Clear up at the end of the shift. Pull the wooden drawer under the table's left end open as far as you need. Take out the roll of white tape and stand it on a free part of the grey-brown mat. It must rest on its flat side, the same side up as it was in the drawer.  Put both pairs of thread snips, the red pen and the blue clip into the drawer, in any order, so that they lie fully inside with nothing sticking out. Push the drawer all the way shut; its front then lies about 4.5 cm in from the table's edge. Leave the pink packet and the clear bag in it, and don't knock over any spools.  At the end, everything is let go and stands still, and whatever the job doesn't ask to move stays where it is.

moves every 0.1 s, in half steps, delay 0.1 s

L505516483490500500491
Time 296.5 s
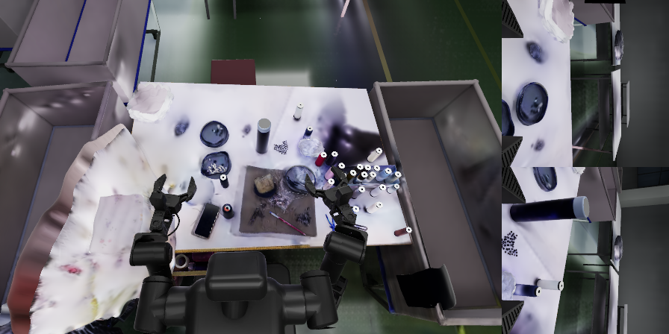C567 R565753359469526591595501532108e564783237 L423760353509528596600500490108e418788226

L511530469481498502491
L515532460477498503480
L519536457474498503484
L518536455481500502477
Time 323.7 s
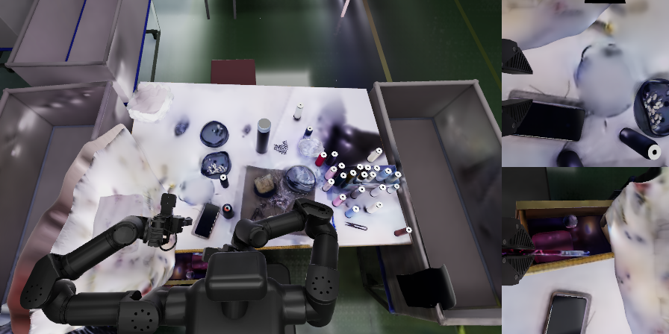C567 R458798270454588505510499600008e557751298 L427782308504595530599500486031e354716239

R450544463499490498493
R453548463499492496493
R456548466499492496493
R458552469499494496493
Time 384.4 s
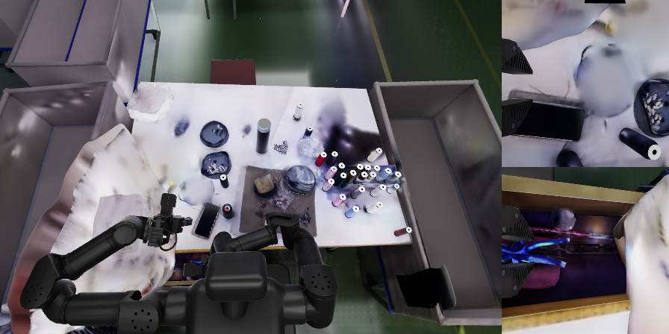C567 R440836267460591509500490600029e537761291 L427782308504595530599500486031e354716239

R498500494500500500510
hold
hold
hold
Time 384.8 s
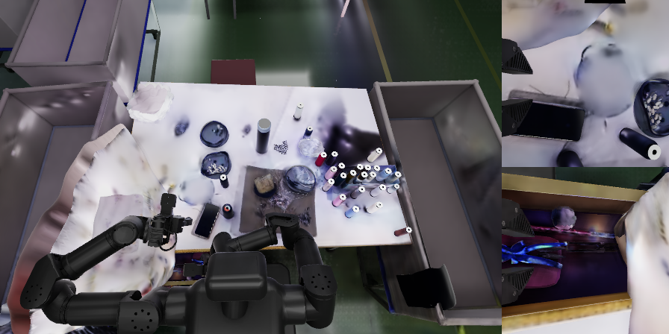C567 R440836266460591509500490600039e537762291 L427782308504595530599500486031e354716239

hold
R506484498
R510468497
R513452500498500501500
R512444503496500501500
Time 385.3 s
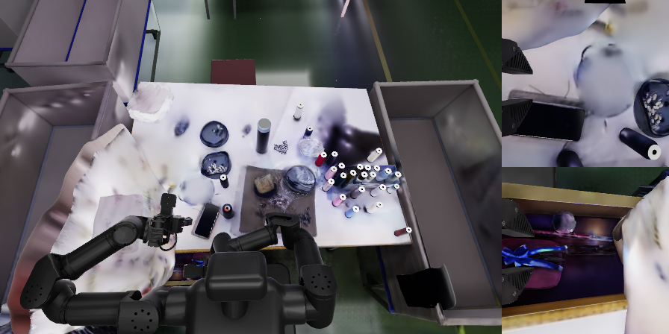C567 R442830264460591508500491600039e538761292 L427782308504595530599500486031e354716239

R511440504494498502500
R509438508494496505500e520486515
R510438510492496506500e524482517
R508438507488496507500
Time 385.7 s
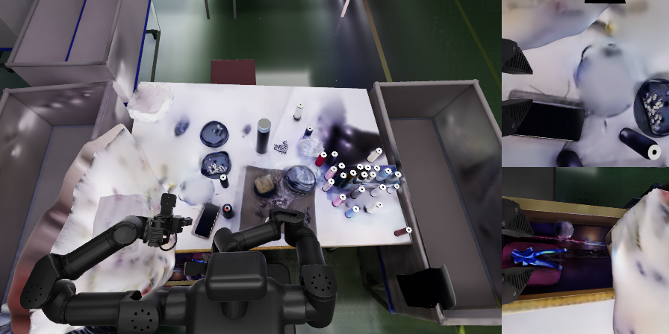C567 R444818264458591501497498600039e540758294 L427782308504595530599500486031e354716239

R503464508494498505500
R501488512
R502500503
hold
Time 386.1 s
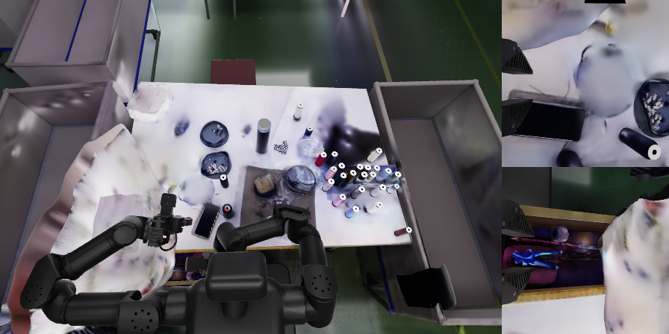C567 R445813265456590498496500600039e545756296 L427782308504595530599500486031e354716239

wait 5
R520490512501502502500 L504512479497496500496
R541480523501504502500 L507524461494494499500
R556474532500506503500 L511536443490494500493
R559470533500506503500 L513538439490492500494
R560470531500506503500 L515540435488492501492
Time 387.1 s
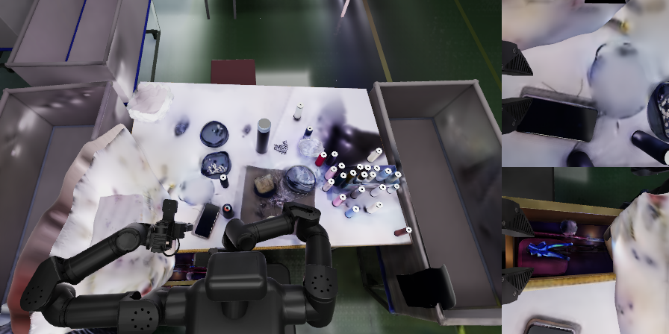C567 R455809270455589500500500600039e555753297 L429788300503596526600500492025e354718236

R558470531501506504500 L515540435487494500494
R559472533501508504505 L515540435489494499493
R559472533500508503505e578464495 L512538434489492499495
R560472531500506503505e578460492 L515538432487494500493
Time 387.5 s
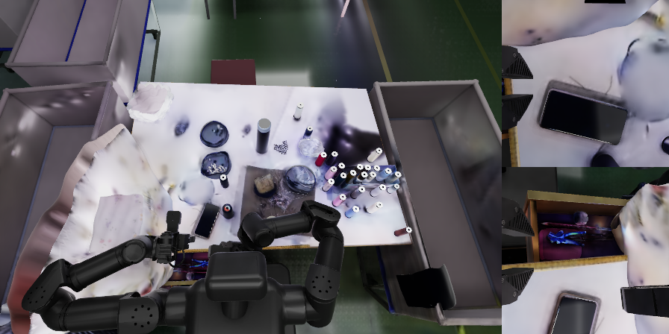C567 R467803276452588502504501600042e570749296 L431796288501598520600499497018e354720233

R558470535502506503500 L514538433487494500495
R558470535502508503500 L514538430487494500494
R560470534501508504500 L512536432487494500500
R560472534501508504500 L511536430486496498500
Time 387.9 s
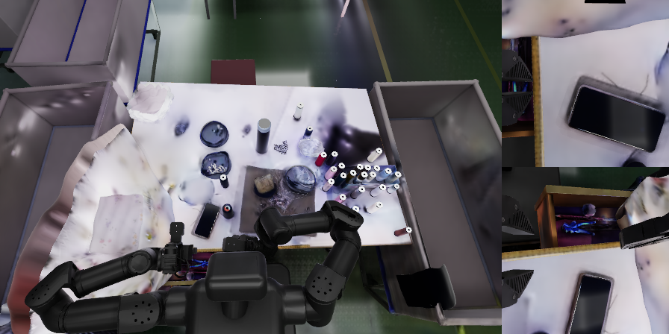C567 R479797283450586504509501600045e586741292 L434803276500599513600500502011e354721231

R560472534501508502500 L510534429486496498500
R559472533501506502500 L510532429486496498500
R560470537502506503500 L510532429484498500500e500500497
R561472536502508503505 L507532428484498500500
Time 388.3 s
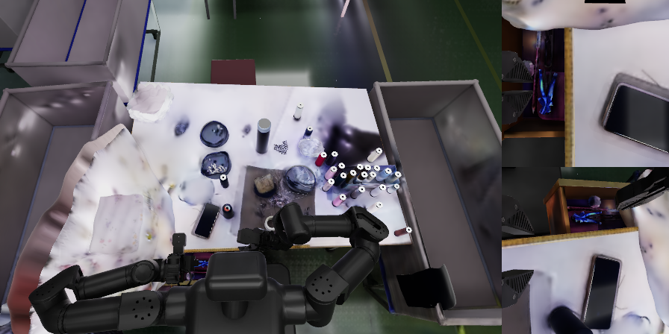C567 R491792289448585506513500599045e600733283 L435810263500600504600500504010e354722229

R560472534502508503505 L506530427486500498500
R536484520 L506530427486500498500
R513494507 L504530428486500498500
R499500496 L504530428484500500500
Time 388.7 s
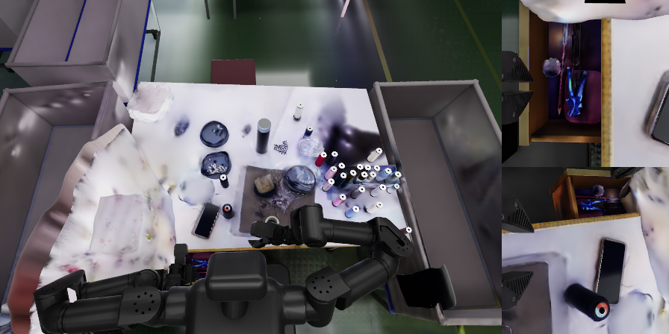C567 R499788294448585509516499599049e609727274 L436816250501600496600499504010e354723228

L501530428484498500500e500504510
L503540439492500499500
L501550446
L500562464501500502500
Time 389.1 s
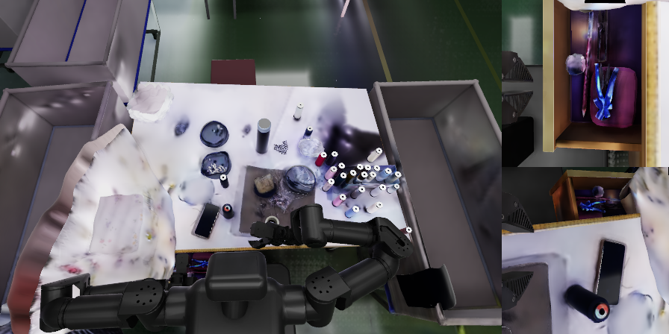C567 R498788293448585509516499599049e609727274 L437824239501600492600499504010e355726231

L498568481507500502500
L497568492511500501500
L496566495513500500500
L496550508514500502500
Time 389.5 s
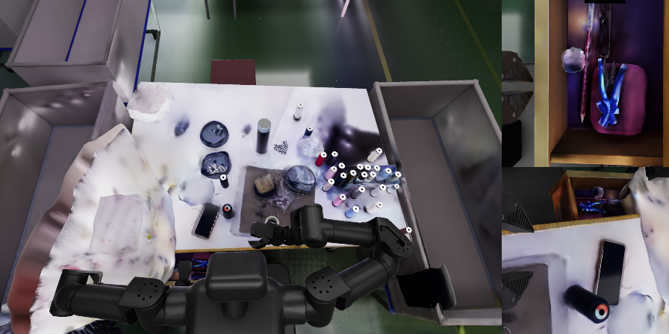C567 R498788293448585509516500599049e609727274 L437837239501600501600499505010e357734238

L495538519514500502500
L496530534517500502500
L494528548521500501500
L495524565527500502500e511526504
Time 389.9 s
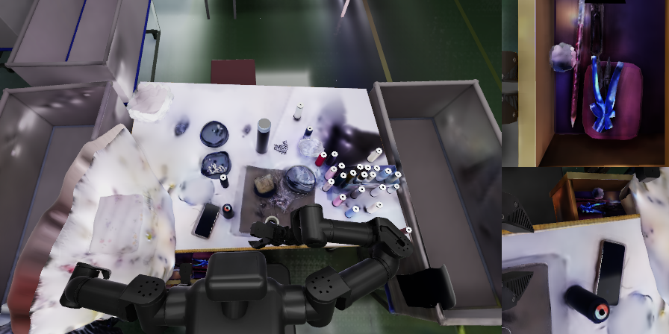C567 R498788293448585509516500599049e609727274 L437843245501599513600499504010e359740242

L493524572530500502500
L494524573530498502500
L493524572530498502500
L496520572530500502500
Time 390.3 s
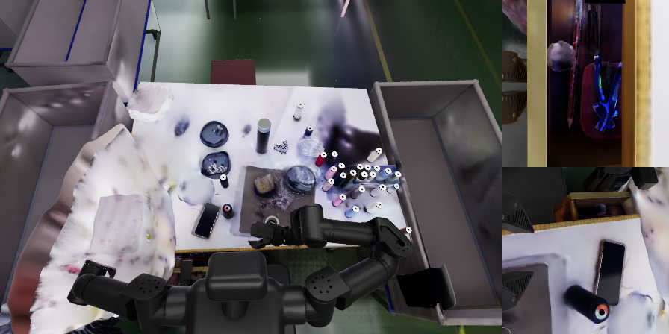C567 R498788293448585509516500599049e609727274 L436848259500594533600499504010e362745244

L493518572528500503500
L495510545517498502500
L495506542516498500500e507512492
L498506542517500502500e505514491
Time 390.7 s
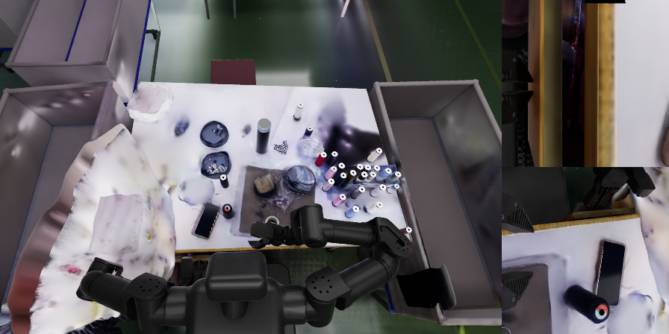C567 R498788293448585509516500599049e609727274 L435850269499588547600499504010e365750246

L496506547517500502500
L496504531510498500500
L497502525510498500500
L499502524510500500500
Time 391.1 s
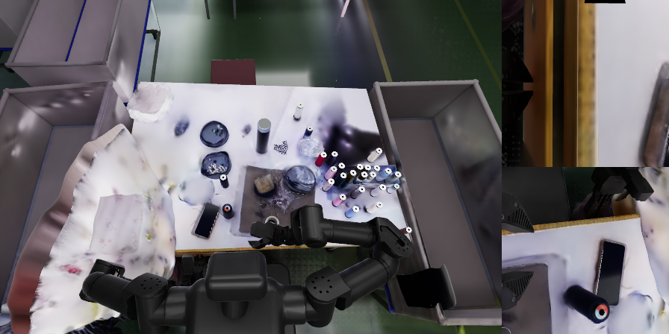C567 R498788293448585509516500599049e609727274 L435851275498584554600499504010e366752246

L498502527508500501500
L497500525508500501500
L497500522508500501500
L499500521507500499500
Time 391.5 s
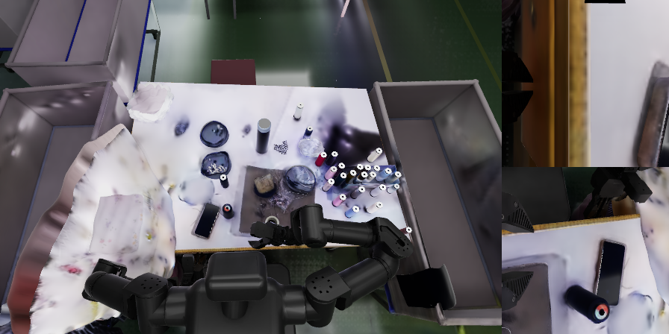C567 R498788293448585509516500599049e609727274 L435852279498581559600500504010e367754246

L499500521507498499500
L498500520507498499500
L498500514
L498500507
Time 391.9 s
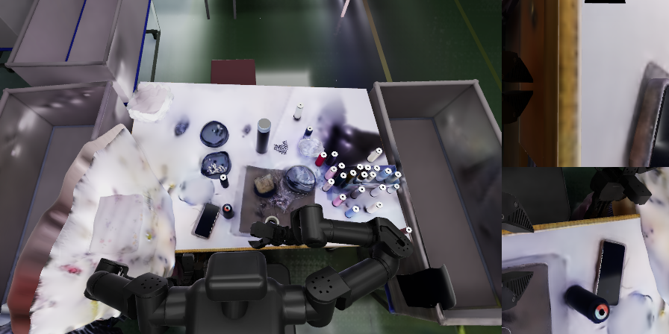C567 R498788293448585509516500599049e609727274 L435852282498579561600499504010e368755247

L498498504
L499498506
L501498504
L500498503
L500500503
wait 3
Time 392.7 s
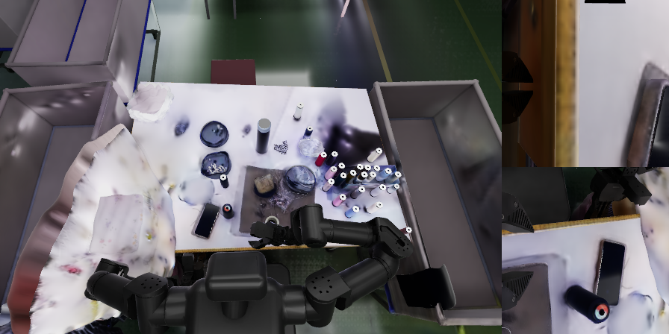C567 R498788293448585509516500599049e609727274 L435852282498579562600499504010e368755247

L499500508
L500500513
L500498513
L498498514
L500498516
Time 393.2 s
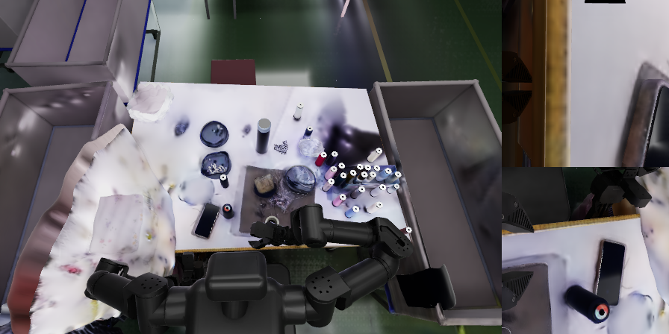C567 R498788293448585509516500599049e609727274 L434852284498579562600499504010e368755247

L500498513
L500498513
L498500514
L500498513
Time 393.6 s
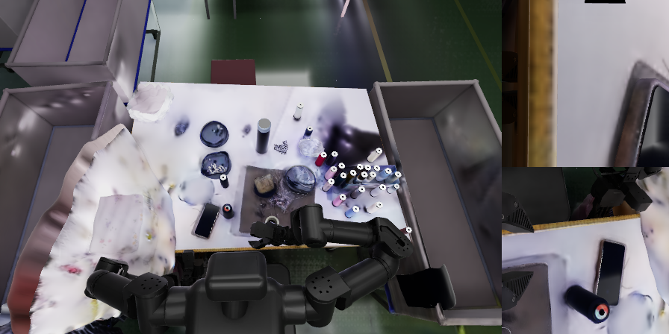C567 R498788293448585509516500599049e609727274 L434852286498579561600499504010e368754248

L498498514
L498496520
L498496520
L500500500500500500500
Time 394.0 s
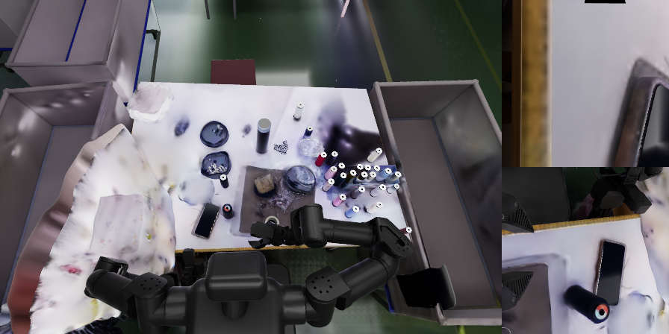C567 R498788293448585509516500599049e609727274 L435853286498580560600499504010e368754248

hold
L500498500
hold
L501494479497500500500
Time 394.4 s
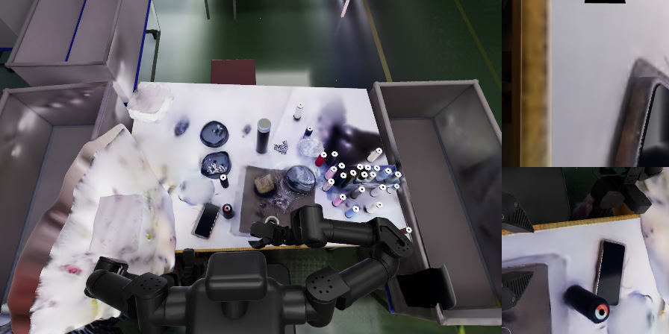C567 R498788293448585509516500599049e609727274 L434853286498580560600499504010e367754248

L502488458
L504482433492500499513
L502480422487500500513
L503468426484500500524
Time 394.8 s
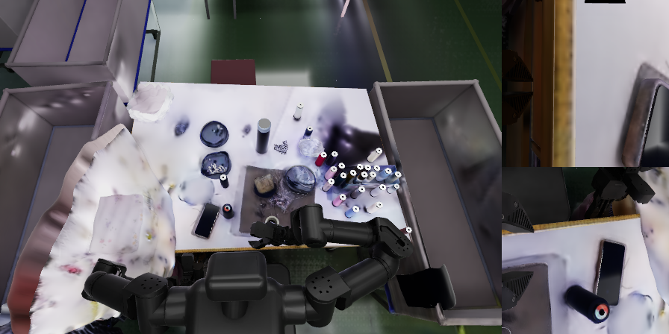C567 R498788293448585509516500599049e609727274 L435848277498581558600499505019e365751245

L502458432482502499518e472462464
L504450441480502498525e470454462
L505448442480500498518
L507468464489500499512
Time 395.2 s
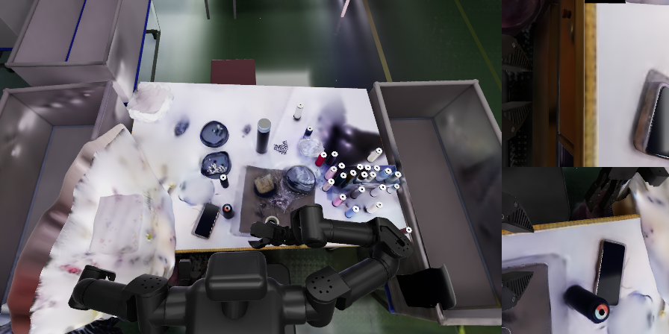C567 R498788293448585509516500599049e609727274 L435839265499588548600499504045e361745240

L503490485494500499505
L501500494
L501500494
L501502494
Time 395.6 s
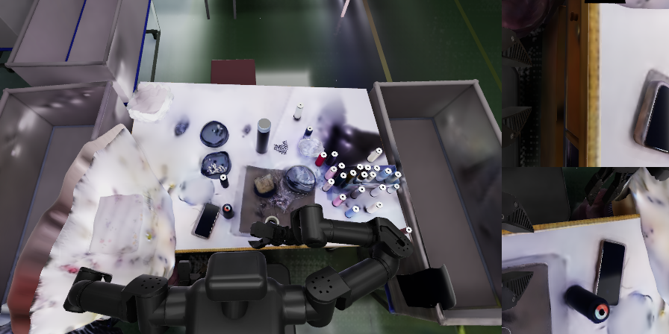C567 R498788293448585509516500599049e609727274 L435838264499589546600499504050e360743238

L501502494
L501500494
hold
hold
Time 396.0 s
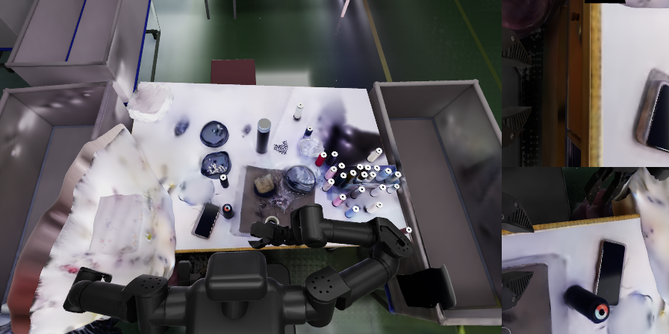C567 R498788293448585509516500599049e609727274 L435838264499589546600499504050e360743238

hold
hold
hold
hold
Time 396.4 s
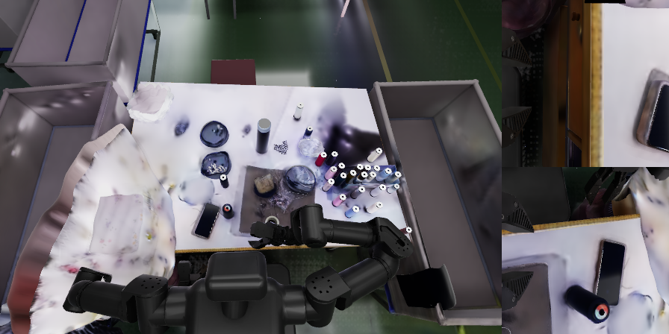C567 R498788293448585509516500599049e609727274 L435838264499589545600499504050e360743238

hold
hold
hold
hold
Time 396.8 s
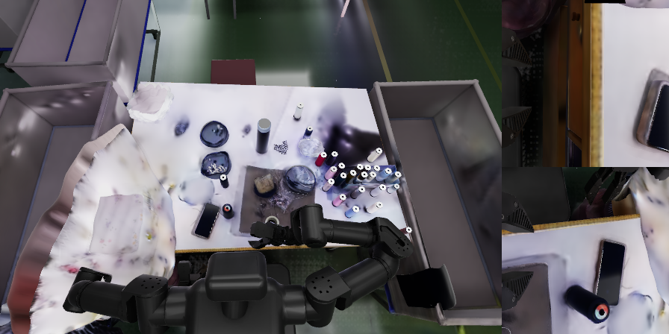C567 R498788293448585509516500599049e609727274 L435838264499589545600499504050e360743238

hold
hold
hold
hold
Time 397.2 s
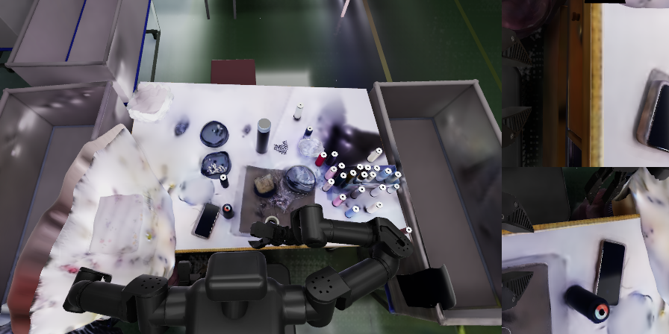C567 R498788293448585509516500599049e609727274 L435838264499589545600499504050e360743238

done
